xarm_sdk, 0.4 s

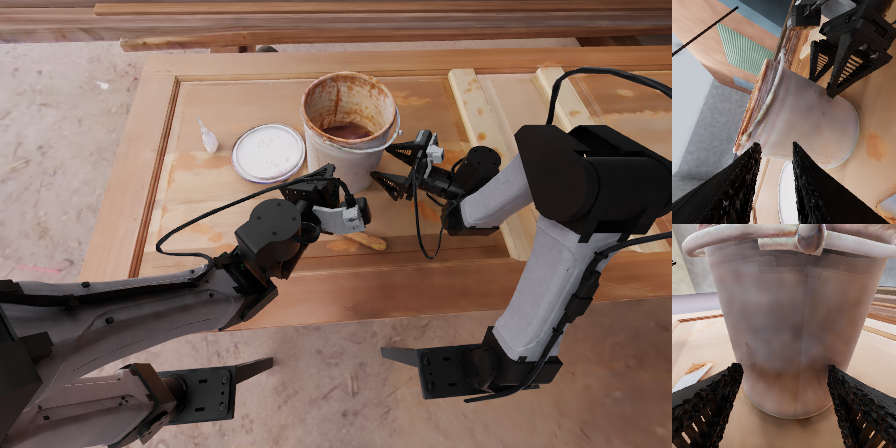R 416 -145 81, 50 86 -5, 87 -50 -2, 81. L 331 -24 161, 86 -49 -15, -33 -29 -90, 30. Camera 67 1 558, 40 -6 -92, -8 -100 3
right.set_servo_cartesian([415.8, -145.1, 81.1, -158.6, -86.9, 38.6])
right.set_gripper_position(729)
left.set_servo_cartesian([331.3, -23.7, 161.4, -99.7, -24.3, -115.9])
left.set_gripper_position(270)

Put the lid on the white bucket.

right.set_servo_cartesian([417.5, -146.3, 82.9, -158.8, -86.9, 38.3])
right.set_gripper_position(679)
left.set_servo_cartesian([381.0, 98.5, 106.5, -132.8, -48.3, -66.5])
left.set_gripper_position(275)
